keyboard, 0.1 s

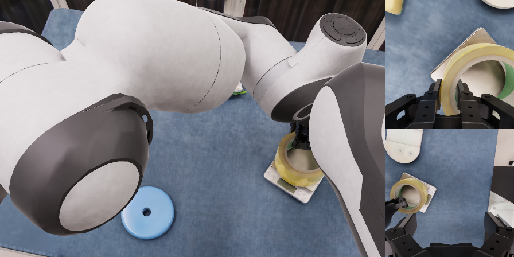R 239 549 222, 1 100 -3, -14 -3 -99, 85. L 219 786 393, 2 100 -3, 19 -3 -98, 18. Camera 840, 0 88 47, 100 0 0

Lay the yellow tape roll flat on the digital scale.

L> x18
